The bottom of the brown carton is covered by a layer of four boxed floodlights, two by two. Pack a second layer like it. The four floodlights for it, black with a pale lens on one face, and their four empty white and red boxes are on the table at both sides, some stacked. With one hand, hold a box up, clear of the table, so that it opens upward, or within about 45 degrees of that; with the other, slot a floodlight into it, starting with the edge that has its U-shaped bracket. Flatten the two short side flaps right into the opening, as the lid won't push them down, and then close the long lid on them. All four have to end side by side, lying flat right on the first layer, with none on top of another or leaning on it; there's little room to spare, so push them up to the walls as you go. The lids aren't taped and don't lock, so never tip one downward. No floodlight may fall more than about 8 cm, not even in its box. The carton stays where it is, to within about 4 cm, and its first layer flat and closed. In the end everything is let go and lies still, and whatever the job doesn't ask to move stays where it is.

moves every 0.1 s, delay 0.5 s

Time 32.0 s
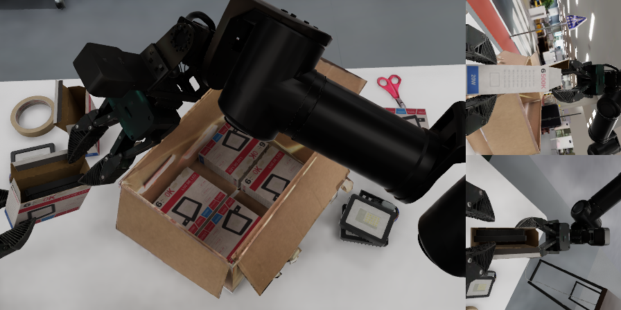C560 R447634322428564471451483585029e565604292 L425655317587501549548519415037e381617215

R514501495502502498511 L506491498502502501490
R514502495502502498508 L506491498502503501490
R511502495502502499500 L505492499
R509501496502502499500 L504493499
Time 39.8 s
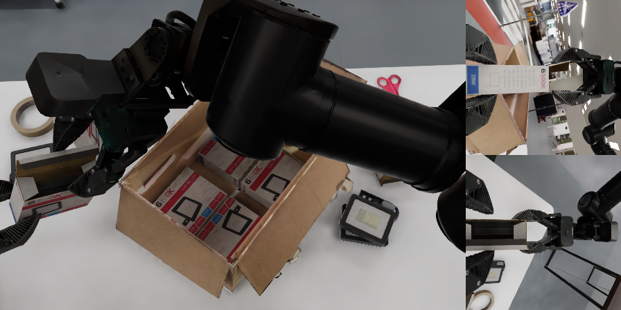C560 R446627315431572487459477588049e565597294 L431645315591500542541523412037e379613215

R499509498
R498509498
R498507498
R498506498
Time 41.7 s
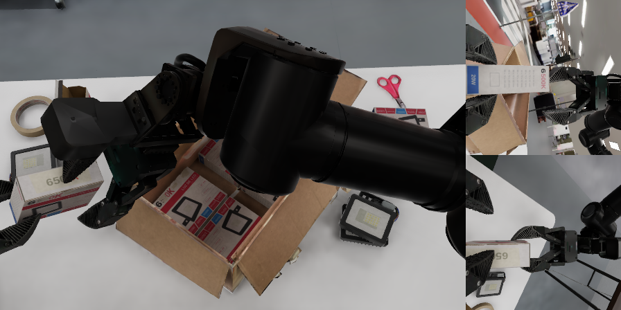C560 R449631310432572486459478588049e570601293 L431645315591500542541523412037e379613215

R526499505499510502495 L510491501502502504490
R531503507498513502495 L518482502503503507490
R530503507498512501500 L518478502504503505490
R529502507498512501500 L522482502505504507490
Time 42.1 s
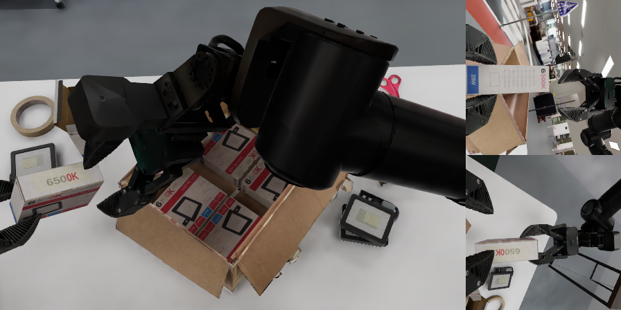C560 R459627313430571493469479593049e577600291 L432645315591499542541523412037e379613215

R532502508497514501500 L529486505506505510490
R530502508498513501500 L526484506506504509490
R529502507498512502500 L527489507506505509490
R533503507497514502500 L530496508507506511490
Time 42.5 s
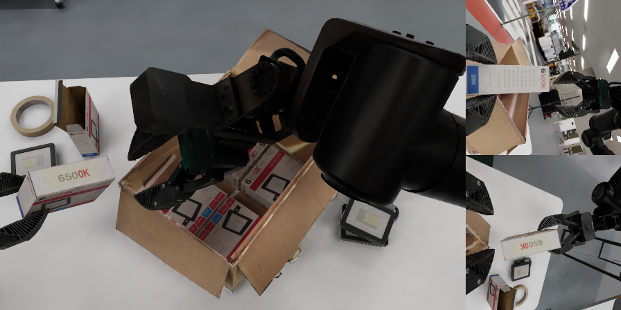C560 R470628316429570502484481597045e586604287 L437640316592504539536529411037e377609215

R530503508498513501500 L528495509507505509490
R529501507499512502500 L527495509507504509490
R533503508498514502500e514508484 L530497509507505511490
R530503508498512501500e513504487 L528495507506505509490
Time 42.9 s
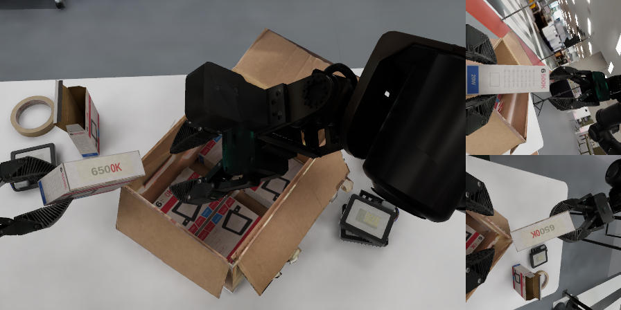C560 R482629319429570513503485599045e592609282 L448637318593516533525540412037e377607217

R531502510498513501494 L528495508506505510490
R533503508497515501494 L531498509506505512490
R531502508497513501495e518495487 L530495507506505509490
R533502511498513501500 L529497506506506509490e512508520
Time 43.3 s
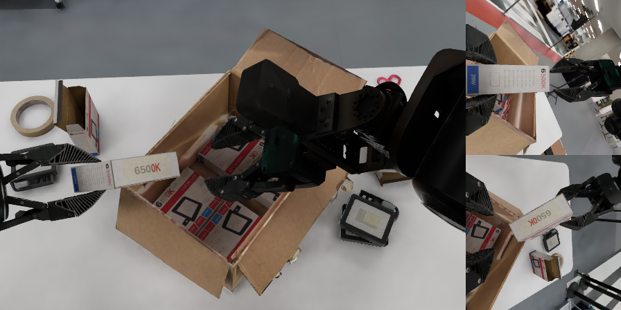C560 R495632322432569524523488597045e596615276 L460636322592528529511551415037e378608223

R535504510498514501500 L530500508507506511490e515508524
R531504508498513501500e517496484 L528495508506505509490
R531505508498513501500e522491481 L527495508506505509490
R536508508497514501500 L530498509507505511490
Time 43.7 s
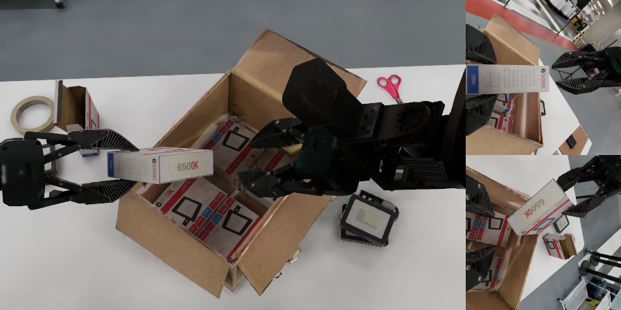C560 R507633326437570534540492591040e602616270 L471635326588540525497558419037e382609231

R533508507498512500500 L529498507506505510490
R532509507499512500500e524485475 L528497506506505510490
R533511506499513501500e528480470 L528499508506505511490
R535515504499512499500 L529498507506505509490
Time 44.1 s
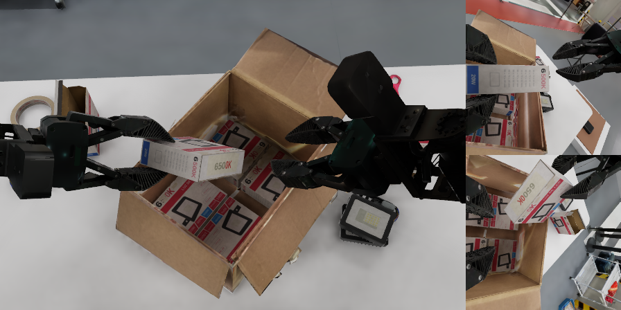C560 R519635330443569544557496582039e609615264 L482636329583552522481563425037e387610241

R532516503499511500494 L521499507505504507490
R532516504500511500494e512495473 L515500506503503507490
R533517504500511500500e510498473 L514500506503502506490
R533519503500511500500 L509500504502501503490
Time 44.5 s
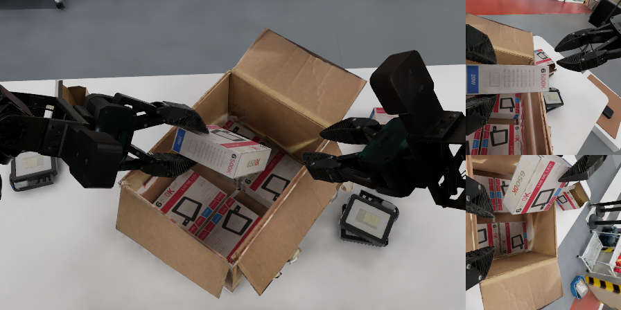C560 R533638334451569552572498570039e618611254 L494635333575562521465565432037e393609251

R532519503501511500500 L503501502
R530519503501511501500 L499502502
R519512502500507501500 L500501501
R519512502500507501500
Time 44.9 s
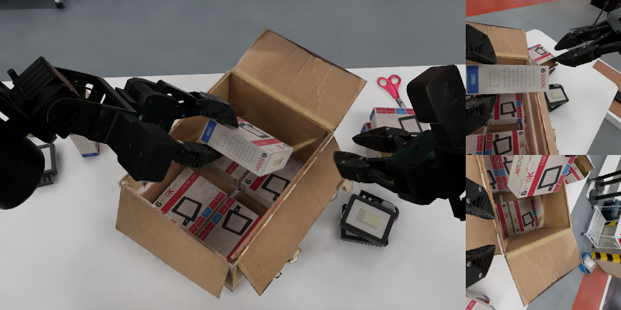C560 R545645336459570559582499557034e623610243 L502635335570568521455565438037e399608258

R527515504502509500500
R530520503501511501500
R519513501500507501500
R520513502500507500494
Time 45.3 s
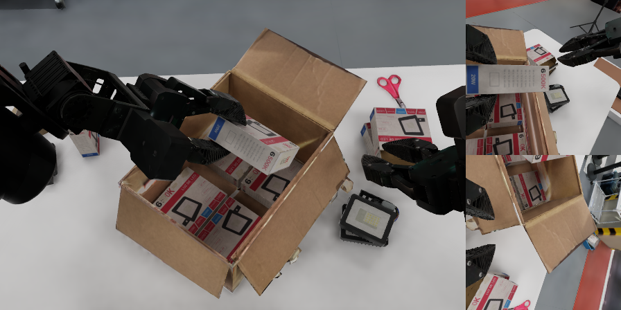C560 R557652338468569564589499546034e623615234 L503635335569569521455565439037e401607260

R526516504502509500494
R530521503501511501495
R520514501500507501500
R521513502501507501500
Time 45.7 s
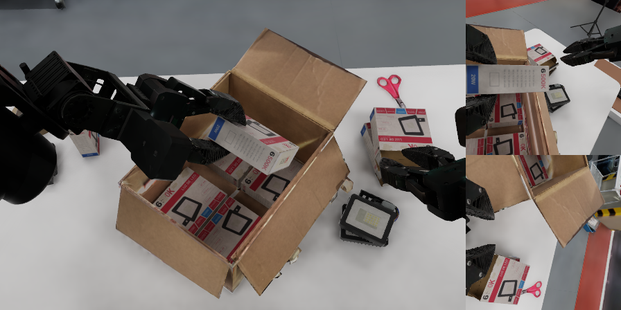C560 R567659339476568569594499534034e622619227 L503635336569569521455564438037e401607260

R527516504501509501500
R530521502500511501500
R520513502501508500500
R515513501500506501500
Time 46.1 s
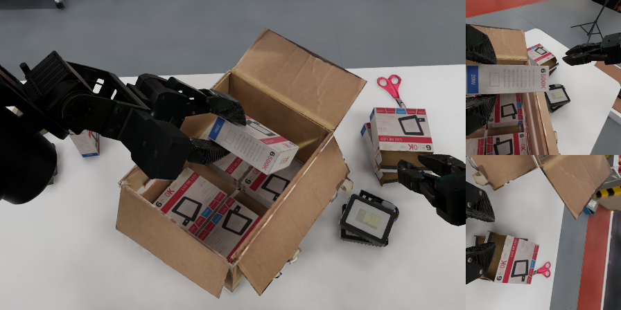C560 R577666341484567572597498523028e620623222 L503635336569569521455564438037e401607260

R517512502500506501500
R517512501500506500500
R513510501501505500500
R510508501501504501500
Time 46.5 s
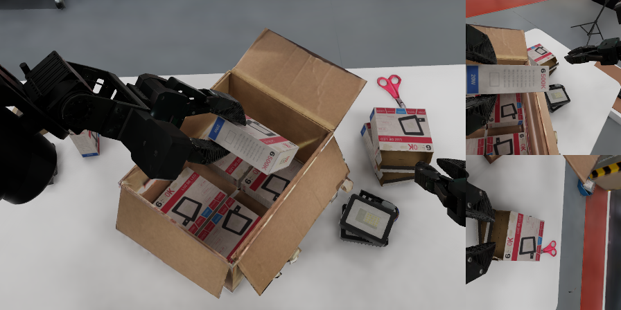C560 R587672343493566575600499510028e618626218 L503635336569569521455564438037e401607260

R508507500
R506504501500502500500
R506503501
R505503501500502500500
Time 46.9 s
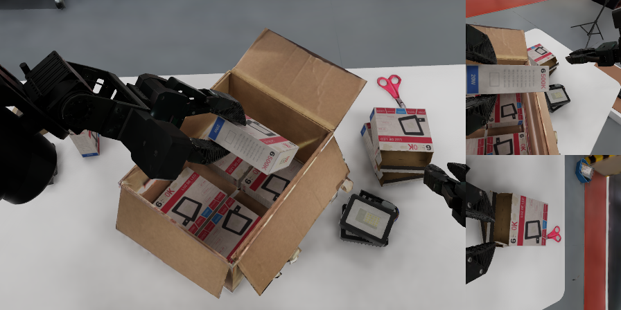C560 R594676344499565576600499502028e616627217 L503635336569569521455564438037e401607260

R506503501500503500500
R505503502
R504501502501501501500
R502500502
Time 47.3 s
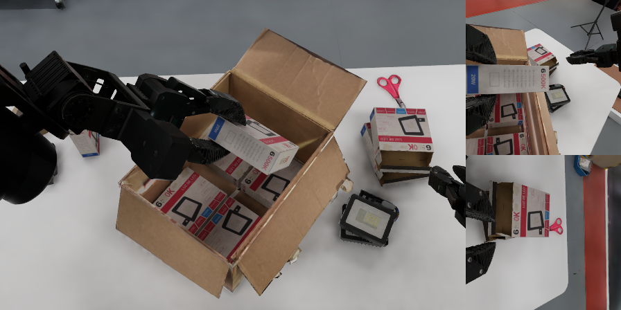C560 R597678344501565576600499499028e615628216 L503635336569569521455564438037e401607260

hold
hold
hold
hold
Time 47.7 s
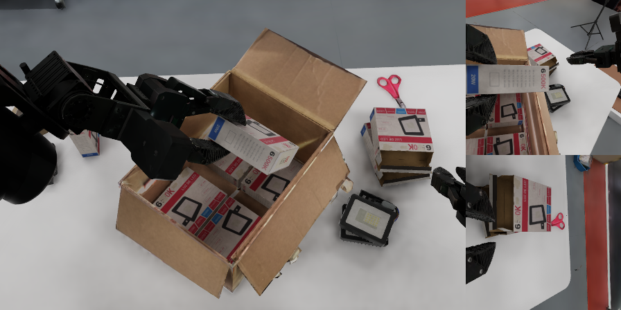C560 R599680345503565576600500496028e615629216 L503635336569569521455564438037e401607260

L501506501
L502513502
L505526502500500501490
L507535501
L506530499
L505530500
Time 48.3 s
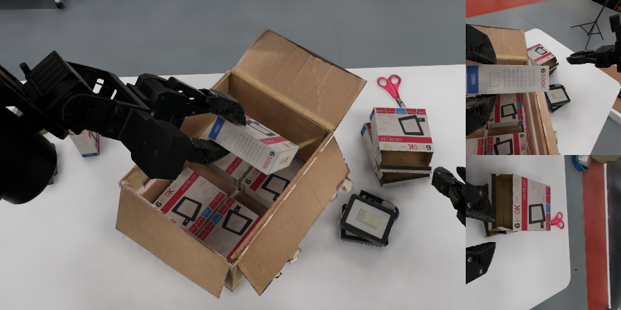C560 R599680345503565576600500496028e615629216 L503635336569569522455565439037e401608260

L506533502
L506534500498501500490
L505534501
L506536503
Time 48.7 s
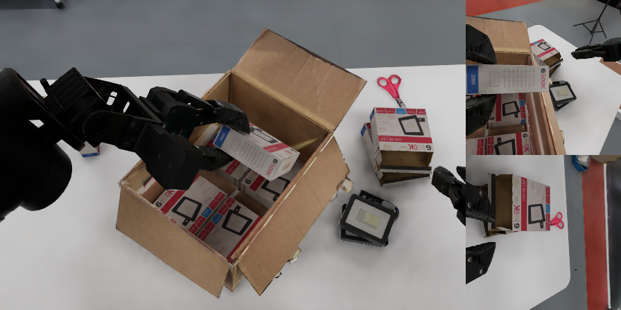C560 R599680345503565576600500496028e614629216 L505646337568570522454564439037e403611260

L503526499
L503521498
L504522500
L504527497
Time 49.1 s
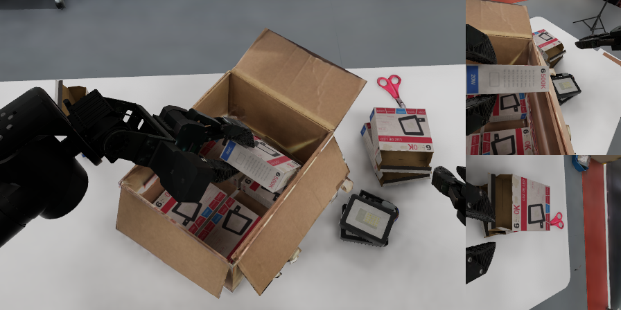C560 R599680345503565576600500496028e614629216 L507658339569569522454565439037e406614260

L503525495
L503523495
L503523495
L503516496499500501514
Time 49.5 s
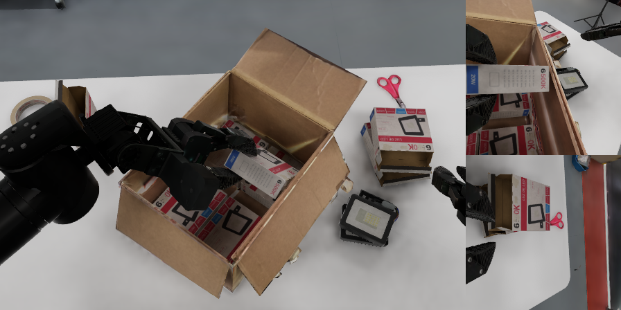C560 R599680345503565576600500496028e614629216 L509668340569569522454564439037e409617260

L503508496
L503503497500499501521e502506496
L502504497501499501515e501506495
L502504495499499502524
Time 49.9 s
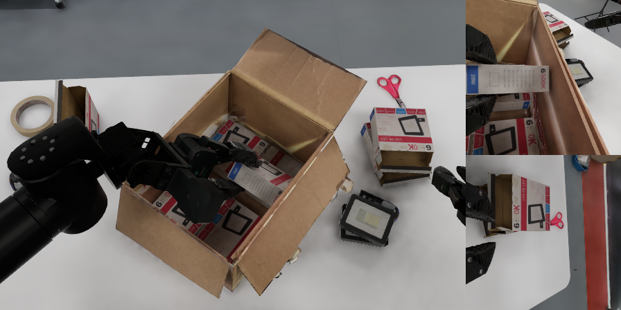C560 R599680345503565576600500496028e614629216 L510677339569570521454564439037e412620260

L501505495498498504519
L498511492496497509513
L495515488494496513505
L496515489493496515500
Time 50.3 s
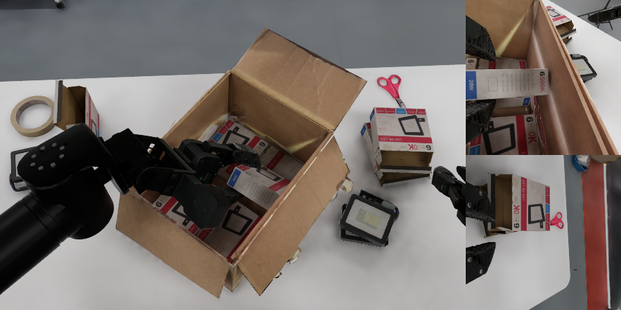C560 R599680345503565576600500496028e614629216 L511679339567571523453564439056e413622259

L497515491492497516500
L496512491493498513500
L494511491495499510500
L491505489496498505500
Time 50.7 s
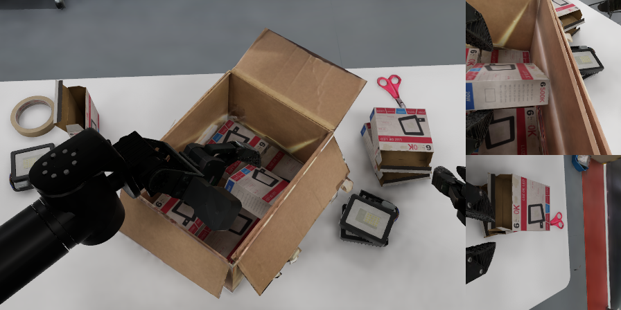C560 R599680345503565576600500496028e614629216 L509684336556580522450554432075e415622260

L490499488498497501500
L491487489496491499487
L494478490493485497487
L504480497493484494480
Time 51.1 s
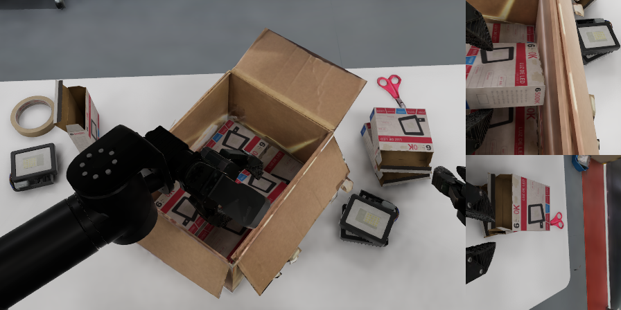C560 R599680345503565576600500496028e614629216 L507689333539591514444536425075e419621263

L508491503493484494486
L513498506493483493483
L516501509493483493488
L515503510493483493484
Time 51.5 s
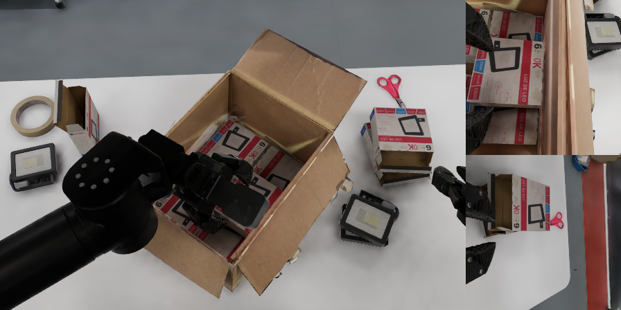C560 R599680345503565576600500496028e614629216 L504683330538591515455532416067e418622262

L515503511494483492488
L514503510493483492484
L514504510493483493488
L515503511493482493484
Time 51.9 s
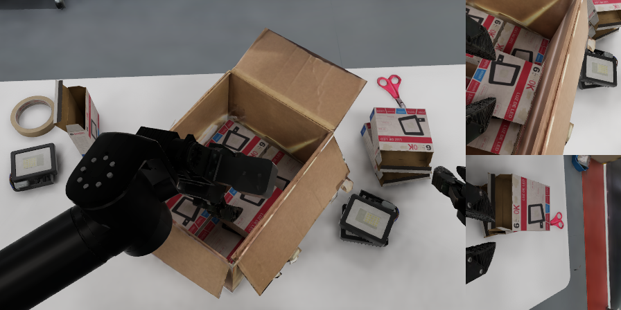C560 R599680345503565576600500496028e614629216 L508680334543589517481527406047e422624262

L515503510493482492488
L515503510493483492484e521503501
L514504510493483492489e521500502
L512503512493483493483
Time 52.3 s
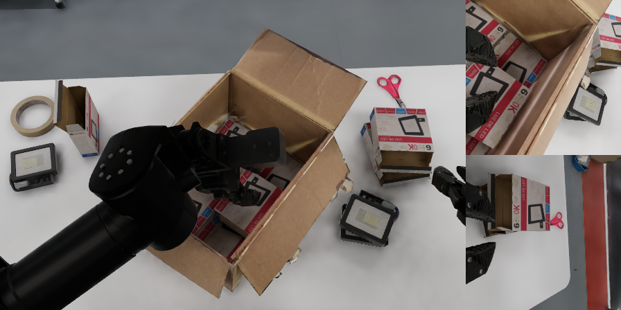C560 R599680345503565576600500496028e614629216 L514680340548585522508521403030e431628262

L514504510493483493487
L511515506491483493493
L503521508492484495500
L499529506491485496500
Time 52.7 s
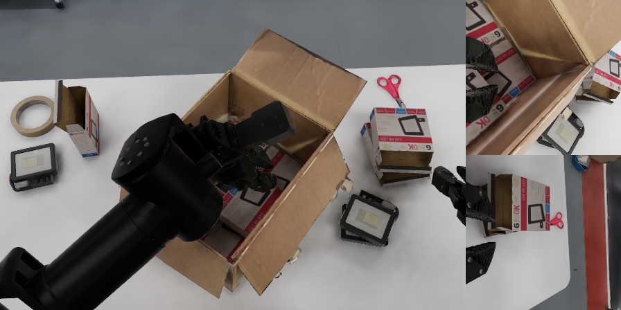C560 R599680345503565576600500496028e614629216 L520681345551582528535510407013e441629263

L498533503490486496500
L491522496493491498500
L485510489497495499500
L485500479496498500500
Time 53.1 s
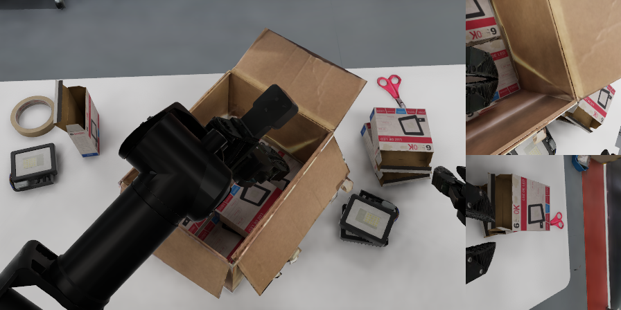C560 R599680345503565576600500496028e614629216 L525685349552579532557495418000e445627265

L483496472494500503500e480502497
L480497469493500505500e481498500
L476498468493501506500
L476499467492501506500
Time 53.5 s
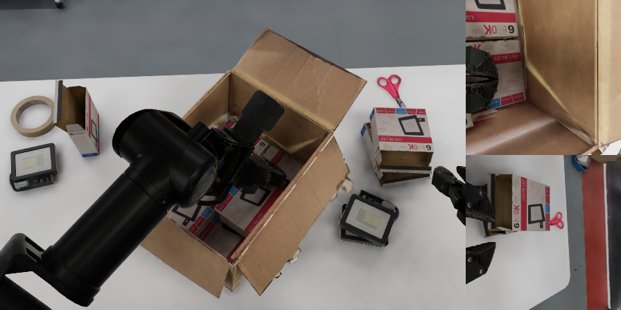C560 R599680345503565576600500496028e614629216 L523693348551580533568486428000e443625266

L477499466492500506500
L482501471493500505500
L487502477494500503500e490498500
L493503484496501501500e486494502
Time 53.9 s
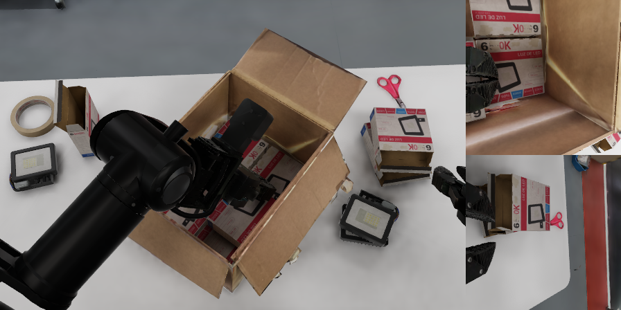C560 R599680345503565576600500496028e614629216 L516689337547584526569483430000e437627264

L491506492
L492507493
L493507492
L495494502e493486509
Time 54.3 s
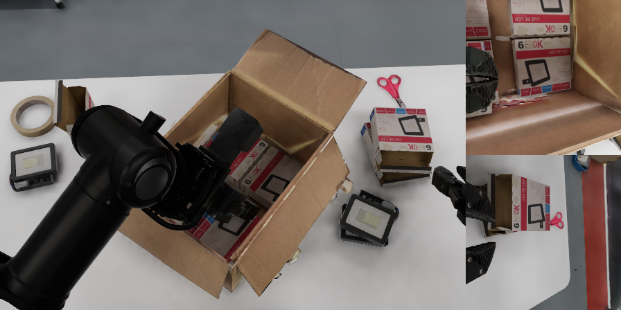C560 R599680345503565576600500496028e614629216 L510687327542589519570481431000e434627263

L495481512e495473519
L493469521501499502514
L495462518501499501509
L495455508500500499523e497473514
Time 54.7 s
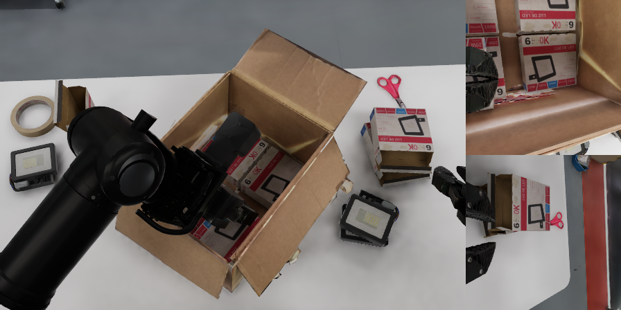C560 R599680345503565576600500496028e614629216 L509687326542589519570481431000e431624265

L491449504500500499518e486466514
L485450504501499501531
L485452502501499501524
L490466501500500501522e486470507
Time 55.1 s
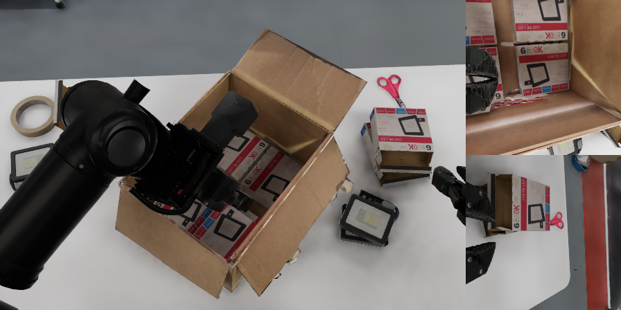C560 R599680345503565576600500496028e614629216 L507676331540590517570482431007e430616270

L491479502500500501513e487473505
L495492500500500501507
L497499500
L500502498
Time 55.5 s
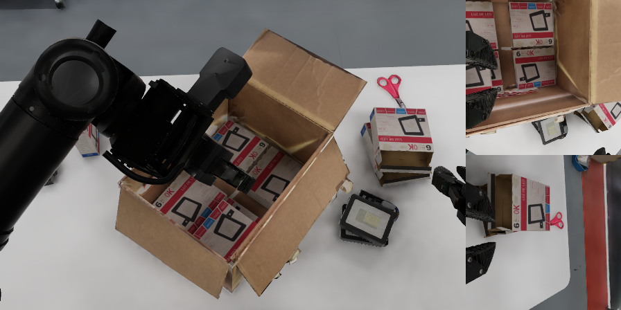C560 R599680345503565576600500496028e614629216 L504655330542589517570480431037e426605274

hold
hold
R498506506
R496512513500501500500
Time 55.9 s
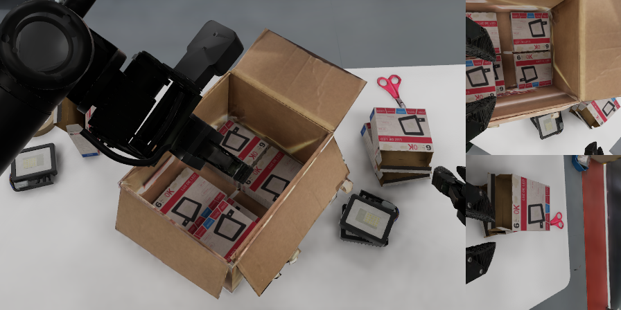C560 R599680345503565576600500496028e614629216 L501649331541590518570482431049e423597276

R496515515
R497514514
R499513513
R500512513
R500511512
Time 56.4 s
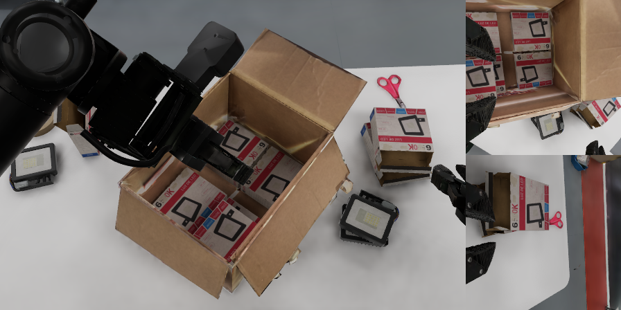C560 R599682347504564576600500495028e614630218 L501649331541590518570482431049e423597276

R500509510
R500508508
R499505504
R499504503
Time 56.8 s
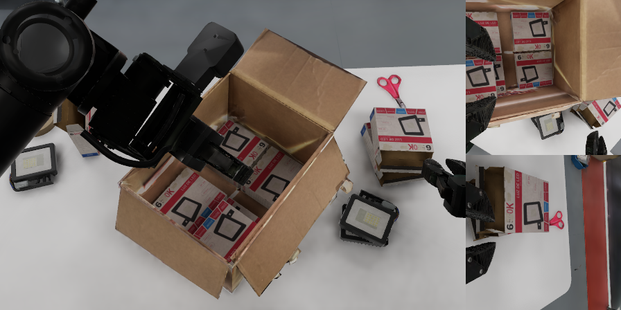C560 R598687353504564576600500495028e612632223 L501649331541590518570482431049e423597276

R499504505
R500505505
R499506505
R500506505
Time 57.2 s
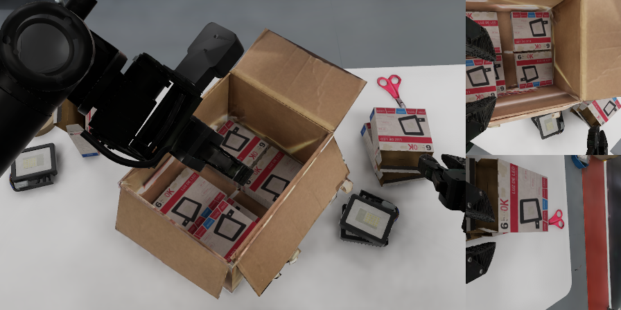C560 R598690356504565576600500495028e611633227 L501649331541590517570481431049e423597276

R499503503500500500472
R499501500500500500472
R499501499500500500481
hold
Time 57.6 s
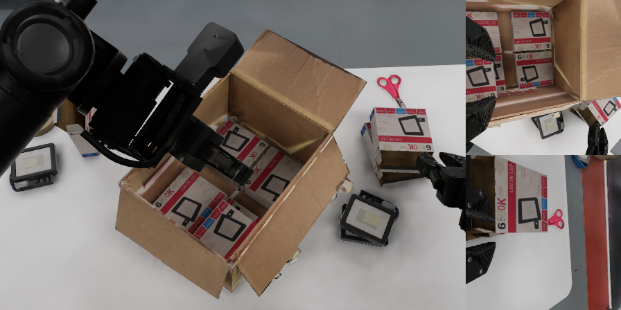C560 R599691359504565576600500495028e610633228 L501649331541590517570481431049e423597276

hold
hold
hold
hold
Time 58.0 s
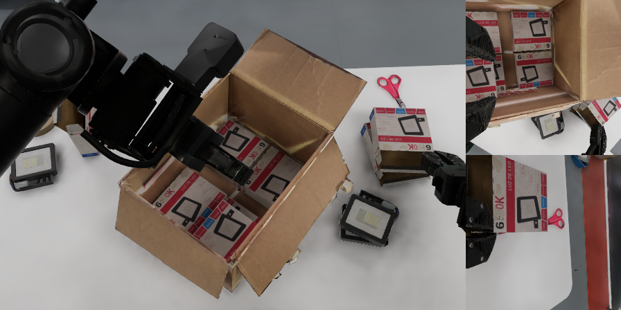C560 R599692359504564576600500495002e610634229 L501649331541590517570481431049e423598276

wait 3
R499498500 L501499499502502499500
R500495500 L501499498504504499500
R500488500 L502497495508508498500
R502481501 L504495493512511497500e477502491
R502475501 L506494491513513496500e470497489
R501475499501499500498 L502495492515514498500
R496476494500497501498 L505495490515514497500
